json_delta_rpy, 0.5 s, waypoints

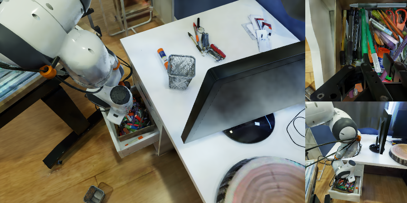R 306 180 -256, -24 13 -96, 47 88 0, 28. Camera 692 -46 666, -30 35 -89, 75 66 0

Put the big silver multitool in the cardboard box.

{"arm": {"position": {"x": -9.2, "y": -18.8, "z": 235.8}, "rotation": {"roll": -1.5, "pitch": -2.4, "yaw": -4.5}, "grip": 0.42}}
